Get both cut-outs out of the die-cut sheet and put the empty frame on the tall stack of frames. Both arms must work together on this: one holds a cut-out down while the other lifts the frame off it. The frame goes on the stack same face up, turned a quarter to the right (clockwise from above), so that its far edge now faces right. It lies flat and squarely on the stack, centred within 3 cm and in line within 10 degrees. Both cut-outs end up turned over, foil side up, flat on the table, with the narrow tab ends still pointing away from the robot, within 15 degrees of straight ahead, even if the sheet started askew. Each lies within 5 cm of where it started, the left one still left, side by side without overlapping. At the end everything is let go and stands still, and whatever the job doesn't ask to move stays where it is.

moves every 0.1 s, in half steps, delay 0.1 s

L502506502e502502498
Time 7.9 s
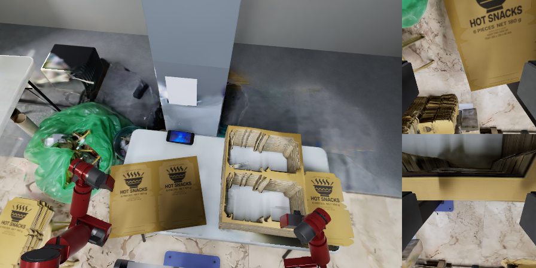C561 R605789294499600504600502490078e618772253 L392789335501600502599499489078e384768290

L511520507502500504500e509510489
L519542512507502505500e516522476
L527560513509504509500e523530464
L534572515511506513500e529536453
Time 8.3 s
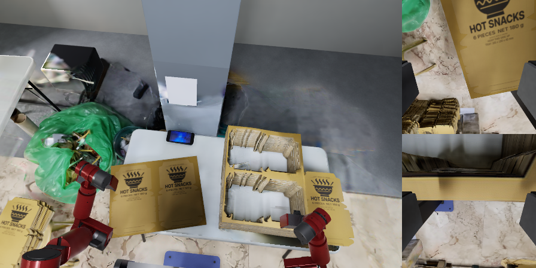C561 R605789294499600504600502490078e618772253 L394795338498600506599503488078e387771286

L542576514516510515500e535538444
L547576511520514516500e538538436
L551570509520520516500e539536432
L559562508522524516500e539530430
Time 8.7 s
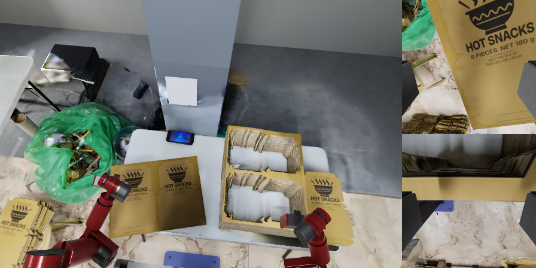C561 R605789294499600504600502490078e618772253 L403810342487597521597517481078e394778274

L565548506524526516500e537526430
L566534501524528516500e535520432
L566522499521526512500e532514439
L562512496517522510500e527510449
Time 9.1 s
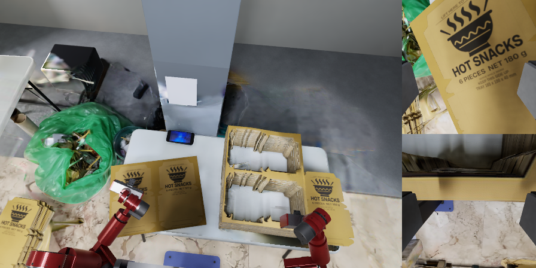C561 R605789294499600504600502490078e618772253 L416819345482589542589534468078e401783261

L550506495513518507500e520506462
L532504495508510503500e512504475
L512502497e505502489
hold
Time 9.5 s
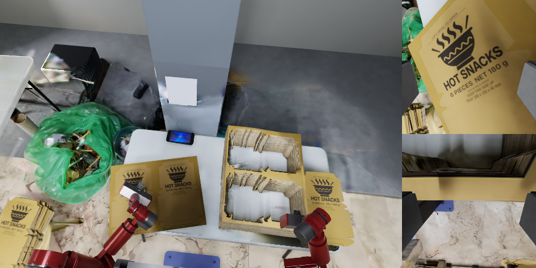C561 R605789294499600504600502490078e618772253 L424820344483584552583541462078e405784254

hold
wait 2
L500500502502502502500e498500496
L499506506507508509500e497502488
L501514510512516521500e496504476
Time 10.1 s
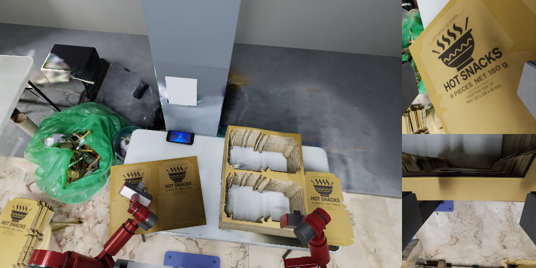C561 R605789294499600504600502490078e618772253 L425820345482583553582543462078e405785253

L509518511517524530500e497506468
L525520508521534534500e494506458
L544522500522544538500e493506452
L565526488520552540500e493504450
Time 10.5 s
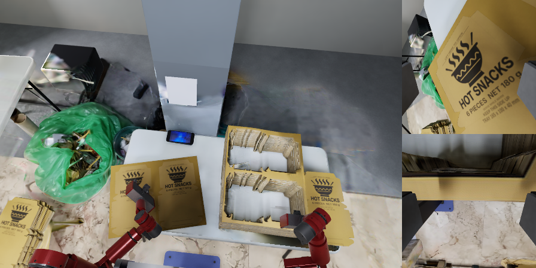C561 R605789294499600504600502490078e618772253 L427822348478571567565562456078e404786247

L588530471518558538500e493504450
L602536454516560537500e493502452
L609538441513558533500e494500456
L596538436509550525500e494498464
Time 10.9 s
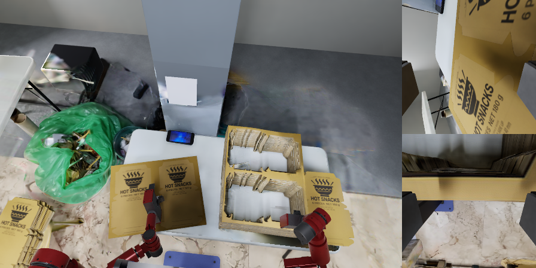C561 R605789294499600504600502490078e618772253 L448828342495553585517584449078e403786236

L579532442506542518500e495498470
L546522461501524510500e498498482
L516510482500508504500e499500494
L506502495
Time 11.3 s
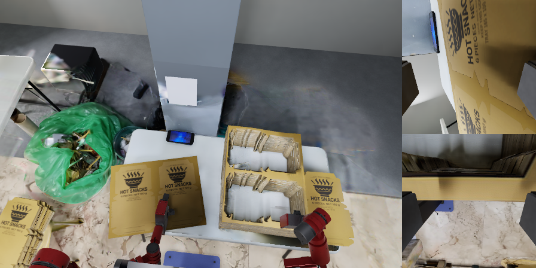C561 R605789294499600504600502490078e618772253 L462834333510550586495586450078e402786231

hold
hold
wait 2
L502502500
L500506500
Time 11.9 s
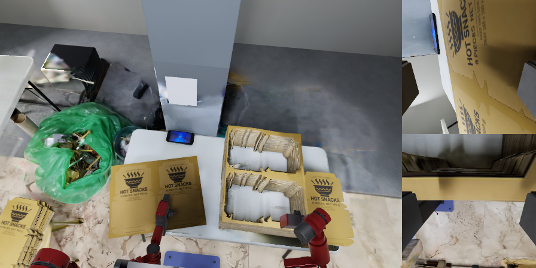C561 R605789294499600504600502490078e618772253 L462834332511550586494587450078e402786231

L500508500
L500508500
L500506500
L500504500
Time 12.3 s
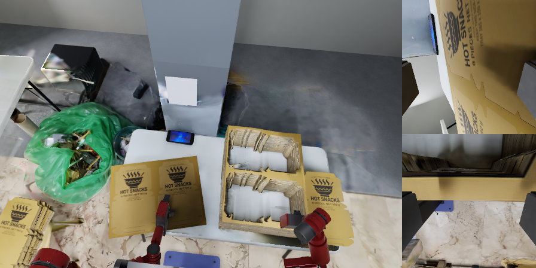C561 R605789294499600504600502490078e618772253 L462835332511550586494587450078e402786232

L500506500
L500506502
L498504502
L498504500
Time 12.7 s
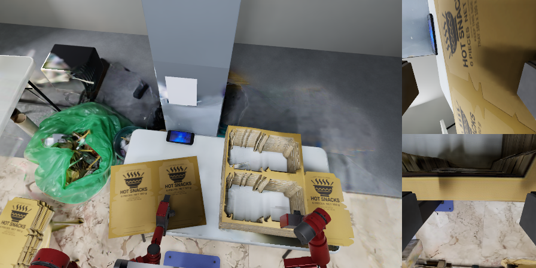C561 R605789294499600504600502490078e618772253 L463836332511550586494587450078e402786232

L500504500
L500504500
hold
L500504500
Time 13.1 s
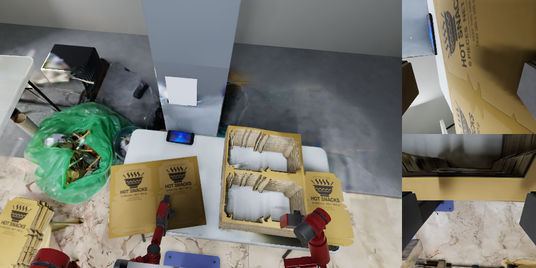C561 R605789294499600504600502490078e618772253 L462837332511550586494587450078e402786232

L500506500
hold
hold
L500504500
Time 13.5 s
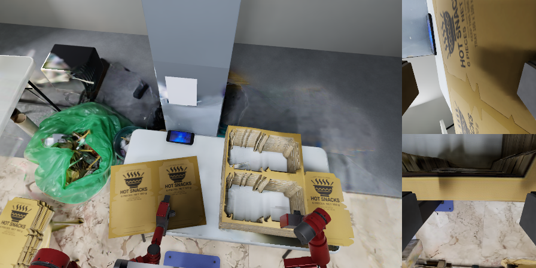C561 R605789294499600504600502490078e618772253 L462838332511550586494587451078e402786233

hold
hold
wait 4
L498502496498502500500
L497504492498504500500
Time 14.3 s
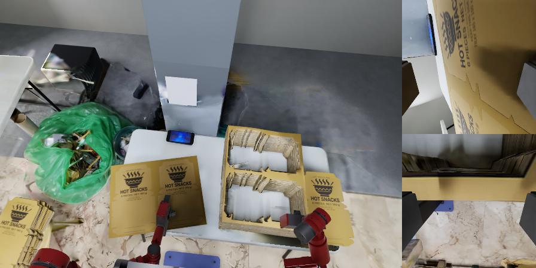C561 R605789294499600504600502490078e618772253 L463838332511550586494587451077e402786233

L497504488
L497504486500504500500
L496504480500508500500
L494504477500508500500
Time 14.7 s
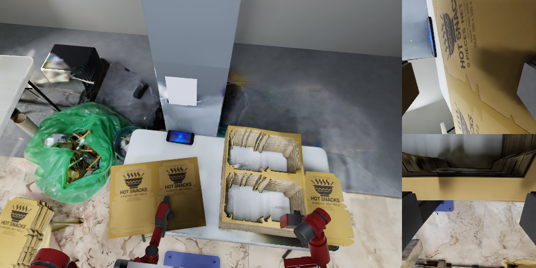C561 R605789294499600504600502490078e618772253 L462838330513550586493587451077e400786232

L491504473500508502500
L493504471500508502500
L494504479498506500500
L494504479498506500500
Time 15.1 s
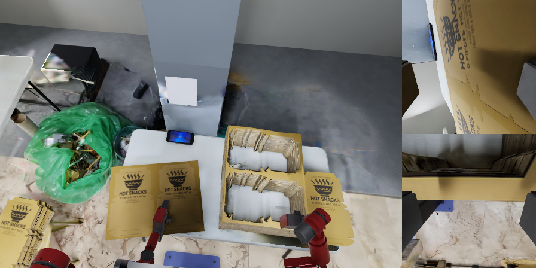C561 R605789294499600504600502490078e618772253 L461838325519549585489587452077e394787228

L493504473500506500500
L493504475500506500500
L493504475498506500500
L493504473498506500500
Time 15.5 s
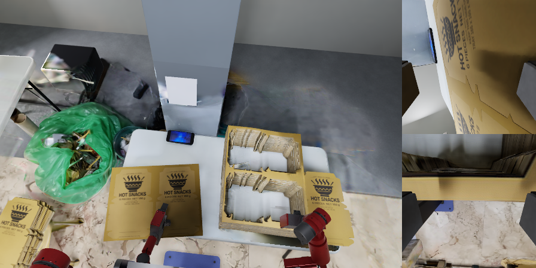C561 R605789294499600504600502490078e618772253 L460838321523549584487587452077e389786225

L493504473500506500500
L496504484
L497504486498504500500
L496504480498506500500
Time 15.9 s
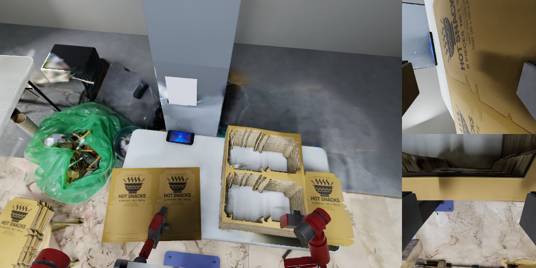C561 R605789294499600504600502490078e618772253 L459838317526549583486587453077e386786223

L494504479
L494504482500504500500
L496504484500506500500
L496504484
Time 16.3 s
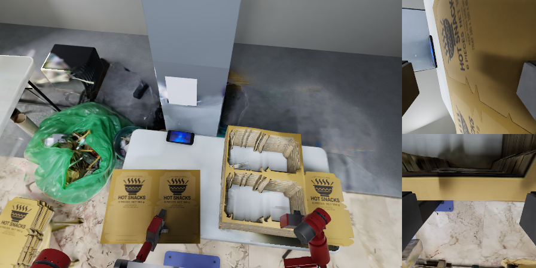C561 R605789294499600504600502490078e618772253 L458838313529549582484587453077e382785222

L497504486498504500500
L497504488
L497504490500502500500
L499504490500506500500
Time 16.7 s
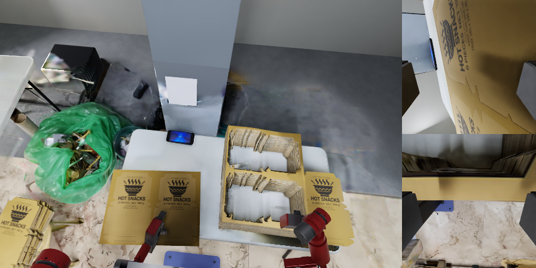C561 R605789294499600504600502490078e618772253 L458838311531550581483587454077e380785221

L497504490498508500500e487496491
L497504492e493496489
L497492494
L500480496
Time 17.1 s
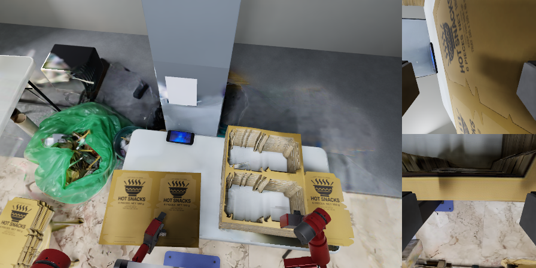C561 R605789294499600504600502490078e618772253 L457838310534550580481587454077e378784220

L500482498
L500492500
hold
hold
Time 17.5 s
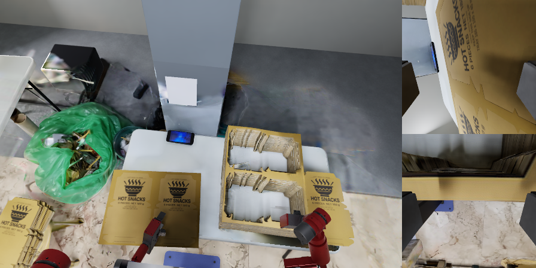C561 R605789294499600504600502490078e618772253 L457835310534550580481587454077e378784218

hold
L510500503500496500500e522502496
L527496513502484500500e567502485
L532494517500482498500e579500484
L519496510498490498500e543500492
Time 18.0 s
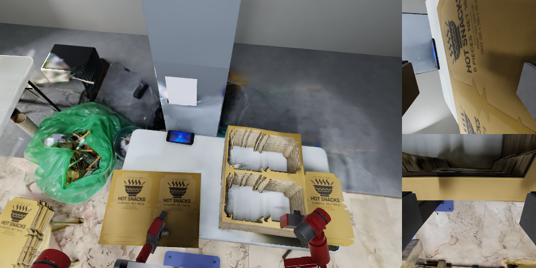C561 R605789294499600504600502490078e618772253 L460835311529549582483587454077e384784217

L504498504
hold
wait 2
L511500505500496500500e520500498
L527498513500488500500e564494496
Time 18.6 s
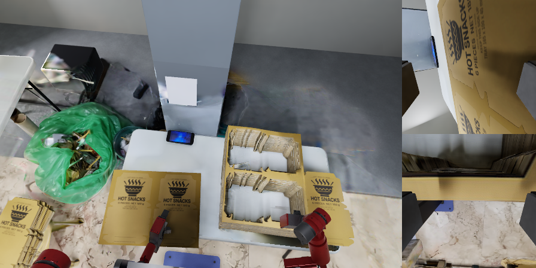C561 R605789294499600504600502490078e618772253 L462834312526550583485587452077e391784216

L532496515500486500500e574492495
L519498508500492500500e540494498
L504500502
hold
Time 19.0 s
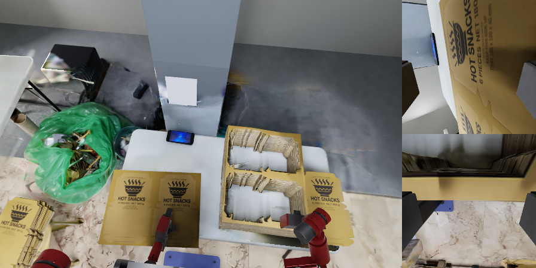C561 R605789294499600504600502490078e618772253 L467834314520550584488587451077e400783215

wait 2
L500504500
L500506500
L500506500
L500506500
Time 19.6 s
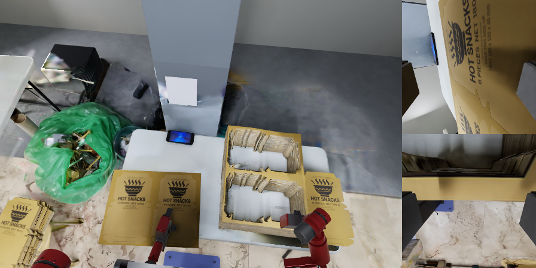C561 R605789294499600504600502490078e618772253 L467835314520550584488587451077e400783216

L500506502
L500506502
L500506500
L498504500
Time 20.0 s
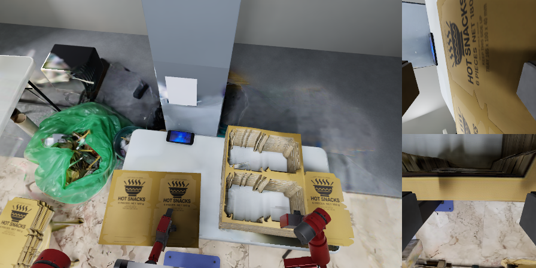C561 R605789294499600504600502490078e618772253 L467836314520550584488587451077e400783216

L498504500
hold
L500504500
L500506500
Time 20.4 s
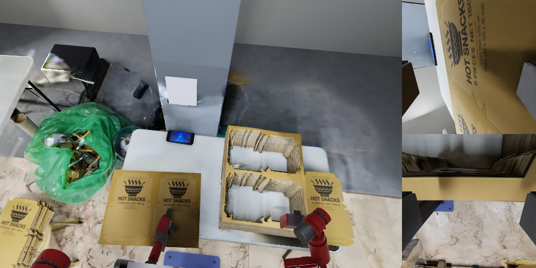C561 R605789294499600504600502490078e618772253 L467837314520550584488587451077e400783217

hold
L500502502
L500504500
hold
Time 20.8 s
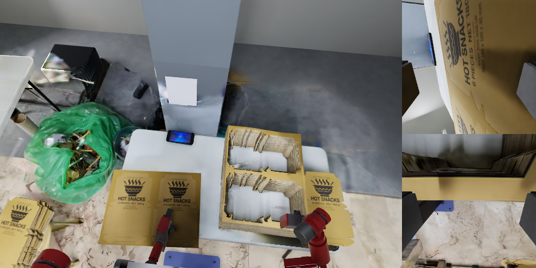C561 R605789294499600504600502490078e618772253 L467838314520550584488587451077e400784217

L500502500
L500502502
L500502502
L498502500
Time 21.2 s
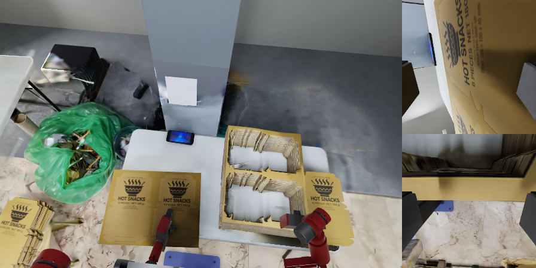C561 R605789294499600504600502490078e618772253 L467838314520550584488587452077e400784218

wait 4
L500502498
L500504496
L499504494
L499504494
L499502490498504500500
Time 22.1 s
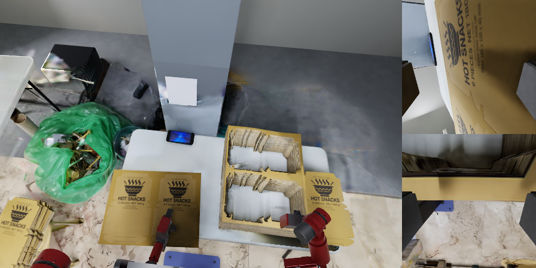C561 R605789294499600504600502490078e618772253 L467838314520549585489587452077e400784218

L501502486
L498504484500504500500
L499504486
L499504486
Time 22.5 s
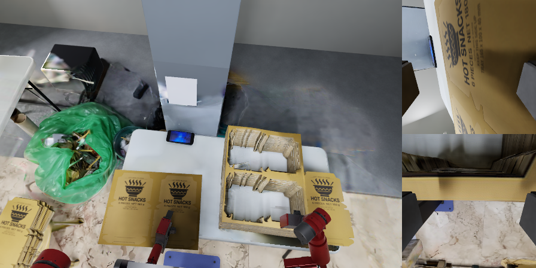C561 R605789294499600504600502490078e618772253 L467838312522549584487587452077e398784217

L501504490
L501502492498502500500
L499502490498504500500
L499504492
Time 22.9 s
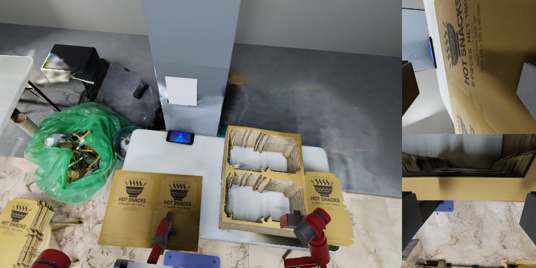C561 R605789294499600504600502490078e618772253 L467838310523550584487587452077e397783216

L500492496
L500478498
L500480498
L500492498
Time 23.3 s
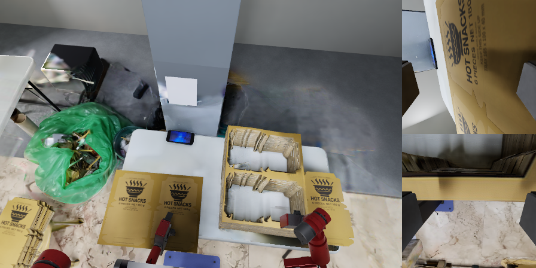C561 R605789294499600504600502490078e618772253 L467836310524550583486586452077e397783214

hold
hold
hold
L500500500497496494500e500500500
L496500500492486479500e502498496
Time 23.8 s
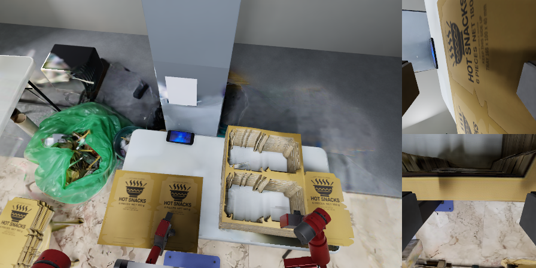C561 R605789294499600504600502490078e618772253 L467835309524550583487586451077e397783213

L492500501484474461500e507494489
L488502499477464448500e512492483
L486500499472456440500e516490480
L486500499472452438500e516490480
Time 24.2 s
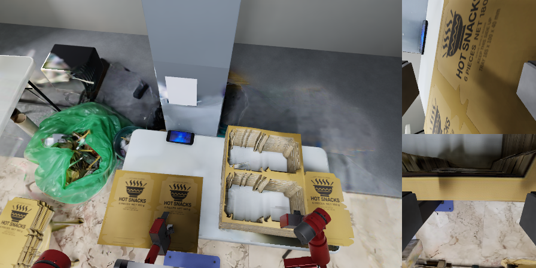C561 R605789294499600504600502490078e618772253 L465835309522555581527576441077e399781211

L486500499474454440500e516490482
L488500499477458446500e512490483
L490498499484466457500e511492487
L494498501491480475500e507494491
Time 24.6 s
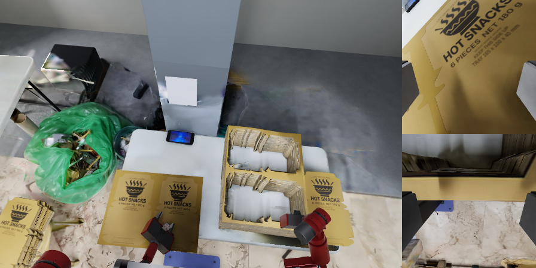C561 R605789294499600504600502490078e618772253 L462835309521560577569547445077e401780207

L496502498495494492500e502498498
L500500500
L500500500
hold
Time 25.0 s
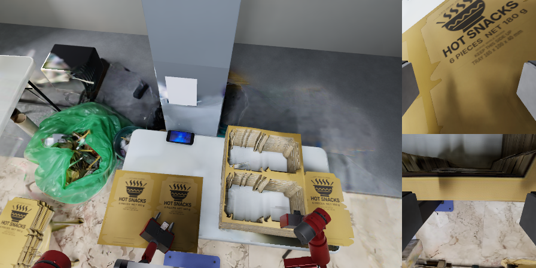C561 R605789294499600504600502490078e618772253 L462835309521561576578536449077e402779206

hold
L492502501498494496500e502498498
L470510503492478485500e503494492
L444520504487460471500e506490483
L428526501484450463500e508486479
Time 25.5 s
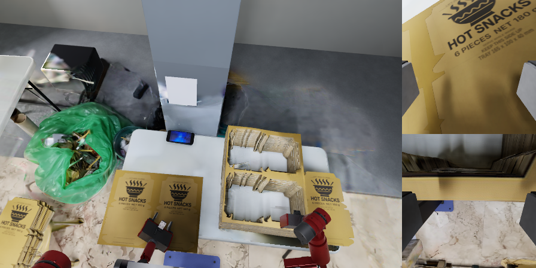C561 R605789294499600504600502490078e618772253 L459836310518562576584531455077e403779206

L423526498486450463500e510486477
L433522495489456471500e510486481
L457514494492472483500e507492489
L484506498497490494500e502496496
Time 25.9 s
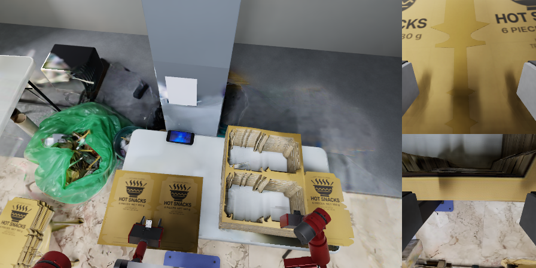C561 R605789294499600504600502490078e618772253 L443841309507566574599502489077e404776201

L496502498
hold
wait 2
R469502495499500510500e490504501
R406500481495498529500e468512501
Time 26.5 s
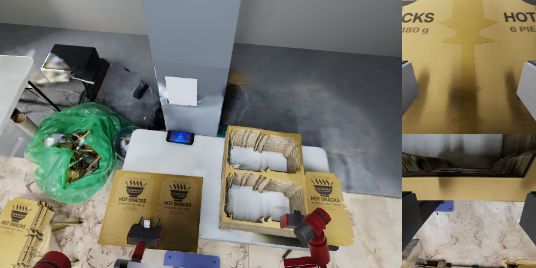C561 R604789294497600504599503490078e617772253 L442842309506567574600500491077e405775201

R364494467490494541500e450518501
R390490469491494535500e458514500
R454494484497498514500e482508498
R492498497
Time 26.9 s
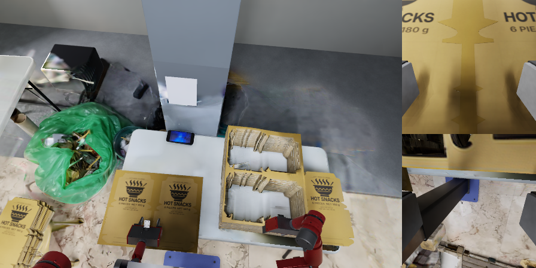C561 R583788288474597499596526492078e610775253 L442842309506567574600500491077e405775201

hold
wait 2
R489510493493504507500e497506492
R457534472476512520500e491518469
R416556442452526539500e482532437
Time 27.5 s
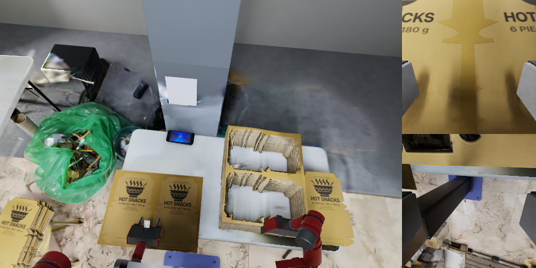C561 R580790287469595495595530488078e609776250 L442842309506567574600500491077e405775201

R385566413429540553500e473540410
R367558397409552559500e467540387
R363540393392564563500e461532371
R374524406377570560500e458520361
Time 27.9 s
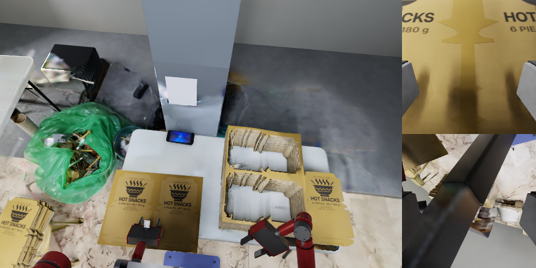C561 R557801272434569469571544446078e604783235 L442842309506567574600500491077e405775201

R396512428373570555500e458506363
R427512451378566546500e461492373
R455520468389558539500e467484391
R476526480412544529500e476482418
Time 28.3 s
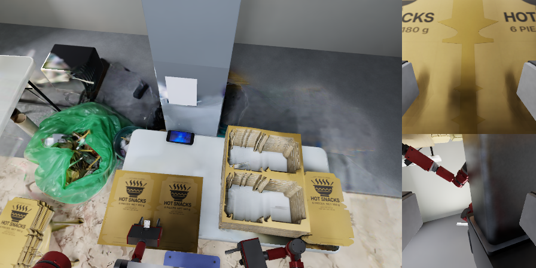C561 R534804258402504482517486402078e596785206 L442842309506567574600500491077e405775201

R489520487447526517500e485488451
R497508492480508506500e494494482
hold
hold
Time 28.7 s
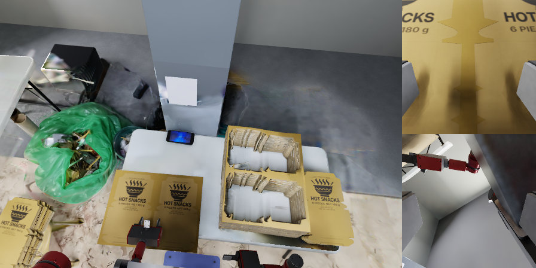C561 R531807255401487506502447415078e592782195 L442842309506567574600500491077e405775201

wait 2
R496506504496502500500e496502504
R490522517484502498500e491504513
R479542530469502495500e485508528
R470558543457502492500e480512540
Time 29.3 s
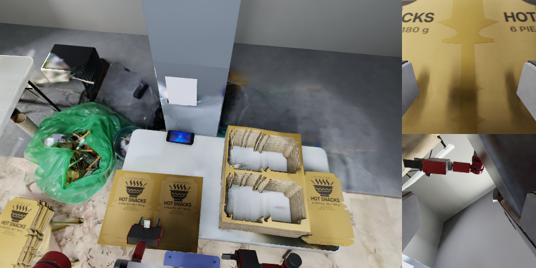C561 R530811257401489508500439421078e591783197 L442842309506567574600500491077e405775201

R461568548449502491500e475512549
R453572549443502492500e471510555
R446572546441500492500e468508559
R444566540443500492500e468506559
